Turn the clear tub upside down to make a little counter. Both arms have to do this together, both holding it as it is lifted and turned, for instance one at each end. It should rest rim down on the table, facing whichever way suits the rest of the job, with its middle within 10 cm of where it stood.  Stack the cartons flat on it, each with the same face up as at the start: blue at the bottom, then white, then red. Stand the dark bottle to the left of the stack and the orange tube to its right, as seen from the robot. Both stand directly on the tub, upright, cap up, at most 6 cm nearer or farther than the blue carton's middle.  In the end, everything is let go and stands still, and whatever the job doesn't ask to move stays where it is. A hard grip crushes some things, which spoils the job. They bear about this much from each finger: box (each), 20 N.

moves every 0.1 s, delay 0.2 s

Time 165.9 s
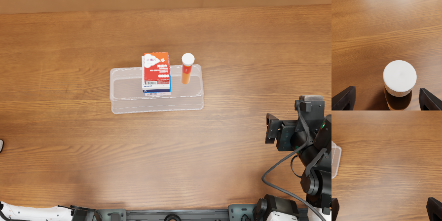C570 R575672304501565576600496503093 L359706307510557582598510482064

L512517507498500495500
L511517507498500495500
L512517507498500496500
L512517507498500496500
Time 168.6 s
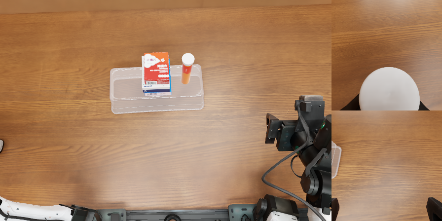C570 R575672304501565576600496503093 L364714311514558581598502481033

L500437507501505508500
L502425511502507511500
L512433516503508512500
L520447518503508512500
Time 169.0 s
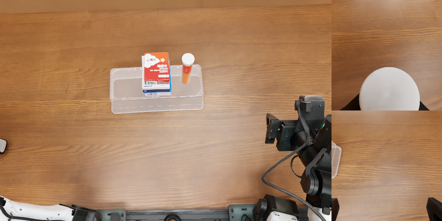C570 R575672304501565576600496503093 L369707311520560577598494479033

L528458517502507509500
L522469511501504506500
L527476509500504503500
L532480510500504502500
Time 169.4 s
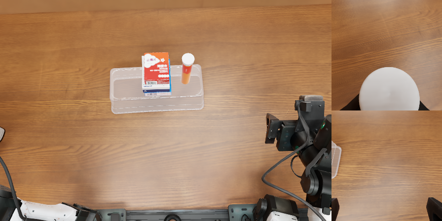C570 R575672304501565576600496503093 L377692318522562575595503469033

L540479514500506502500
L530479511501504502500
L528480511501503503500
L531482511501503503500
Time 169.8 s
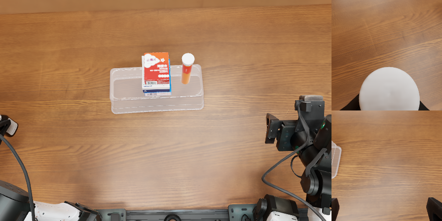C570 R575672304501565576600496503093 L387691321527564572593502463033

L538481514501505503500
L528481511502503502500
L527483511502503502500
L531485512502503502500
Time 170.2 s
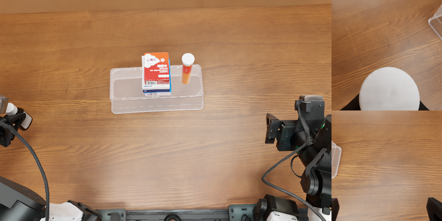C570 R575672304501565576600496503093 L398689326531565569590502457033

L539484514502505502500
L528484510503503502500
L527485510503502501500
L530486512503502501500
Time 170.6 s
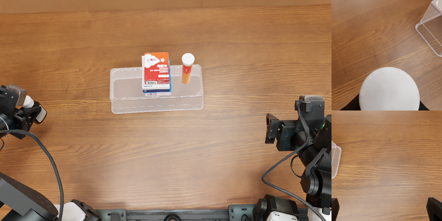C570 R575672304501565576600496503093 L410688330535566567587503452033

L539485514502504501500
L528485510502502501500
L527485509503502500500
L530486511503502500500
